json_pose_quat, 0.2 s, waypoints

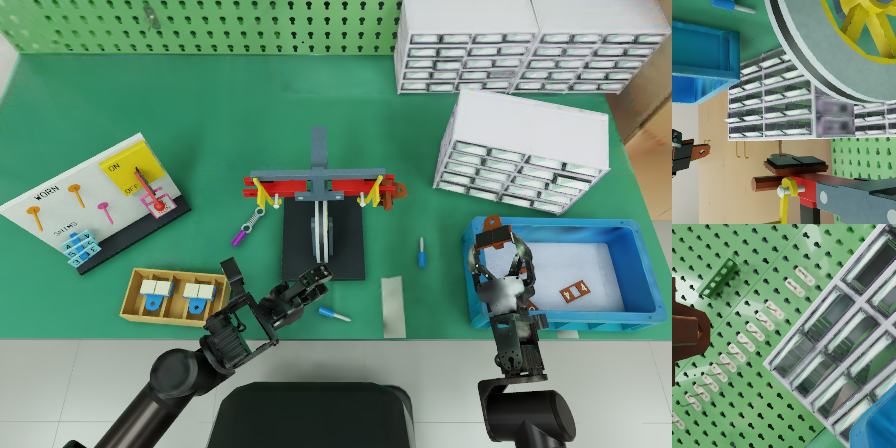R 459 -310 247, 99 12 9, -3 74 -68, 70. L 393 1 213, 59 -80 -9, 1 -11 99, 88. Camera 138 -19 990, 43 1 -90, 2 -100 0
{"right": {"position": [0.459, -0.310, 0.247], "rotation": [0.701, -0.283, 0.614, -0.229], "gripper": 0.070}, "left": {"position": [0.393, 0.001, 0.213], "rotation": [0.634, 0.708, 0.210, 0.229], "gripper": 0.088}}

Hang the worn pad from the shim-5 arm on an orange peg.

{"right": {"position": [0.439, -0.196, 0.247], "rotation": [0.732, -0.511, 0.421, -0.159], "gripper": 0.029}, "left": {"position": [0.389, -0.006, 0.216], "rotation": [0.660, 0.677, 0.220, 0.239], "gripper": 0.090}}
